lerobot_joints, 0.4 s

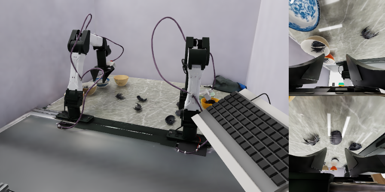R joints 9 86 53 -57 -1 91, 233 -230 65, 0 1 -100, -99 -15 0, 69. L joints 3 112 93 -71 0 16, 338 336 108, 1 0 -100, -21 -98 0, 78. Camera -875 -388 592, 87 30 -40, 32 -95 0
{"right_j1.pos": 8.6, "right_j2.pos": 85.9, "right_j3.pos": 52.8, "right_j4.pos": -57.3, "right_j5.pos": -0.6, "right_j6.pos": 90.6, "right_grip.pos": 80, "left_j1.pos": 3.2, "left_j2.pos": 111.6, "left_j3.pos": 93.2, "left_j4.pos": -71.3, "left_j5.pos": 0.0, "left_j6.pos": 15.7, "left_grip.pos": 90}

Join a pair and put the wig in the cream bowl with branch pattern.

{"right_j1.pos": 9.3, "right_j2.pos": 85.5, "right_j3.pos": 52.4, "right_j4.pos": -57.2, "right_j5.pos": -0.6, "right_j6.pos": 93.8, "right_grip.pos": 79, "left_j1.pos": -7.1, "left_j2.pos": 111.9, "left_j3.pos": 90.1, "left_j4.pos": -68.2, "left_j5.pos": 0.0, "left_j6.pos": 12.6, "left_grip.pos": 90}
